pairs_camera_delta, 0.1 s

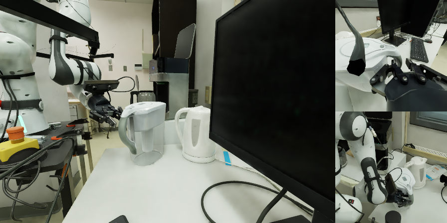R -184 42 560, 74 50 -45, -59 16 -79, 40. Camera 221, 0 -98 -19

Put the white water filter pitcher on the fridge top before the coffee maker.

position x=+10 y=+11 z=-5 rotation rx=+0.5 ry=+0.0 rz=+0.9 grip=-1
